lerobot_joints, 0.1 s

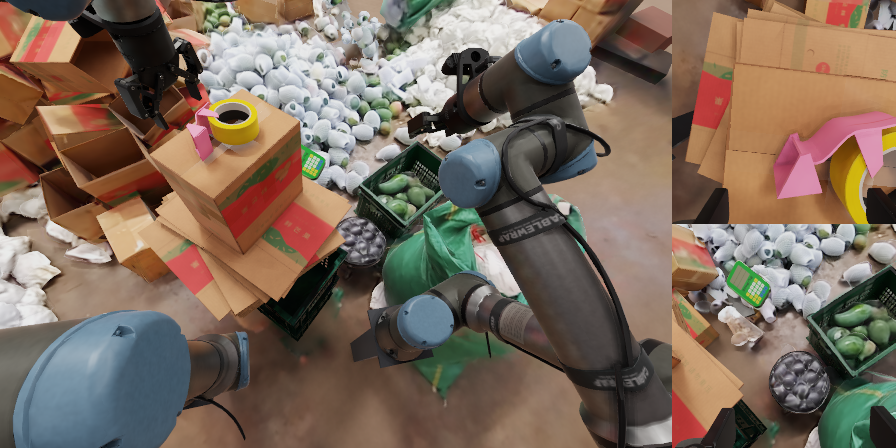R joints -73 -54 -110 -78 84 16, 376 -359 1121, 49 2 -87, 0 -100 -2, 87. L joints -91 -85 -72 -113 88 -54, 422 159 1172, 2 -2 -100, 80 -60 3, 88. Camera -62 -18 1569, 45 -17 -87, -18 -98 9
{"right_j1.pos": -72.5, "right_j2.pos": -54.4, "right_j3.pos": -110.5, "right_j4.pos": -77.9, "right_j5.pos": 83.8, "right_j6.pos": 15.9, "right_grip.pos": 100, "left_j1.pos": -91.3, "left_j2.pos": -85.0, "left_j3.pos": -72.0, "left_j4.pos": -113.2, "left_j5.pos": 88.4, "left_j6.pos": -54.3, "left_grip.pos": 100}

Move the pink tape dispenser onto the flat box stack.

{"right_j1.pos": -72.5, "right_j2.pos": -54.4, "right_j3.pos": -110.5, "right_j4.pos": -77.9, "right_j5.pos": 83.8, "right_j6.pos": 15.9, "right_grip.pos": 100, "left_j1.pos": -93.6, "left_j2.pos": -86.8, "left_j3.pos": -69.9, "left_j4.pos": -114.7, "left_j5.pos": 89.1, "left_j6.pos": -59.2, "left_grip.pos": 100}
